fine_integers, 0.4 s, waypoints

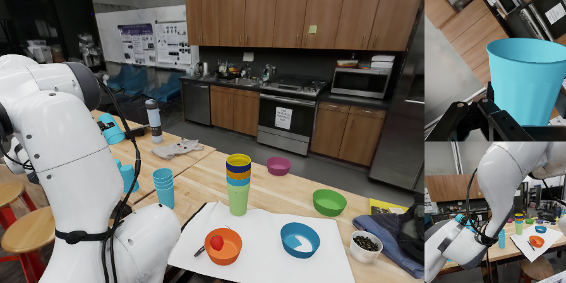R 516 -386 299, -23 -97 4, 59 -17 -79, 64. Camera -299 156 653, 47 -77 -43, -86 -51 -4
51573,-38620,29873,8566,17999,-20214,6377

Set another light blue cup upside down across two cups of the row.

59627,-40902,28619,10961,13889,-16556,4006
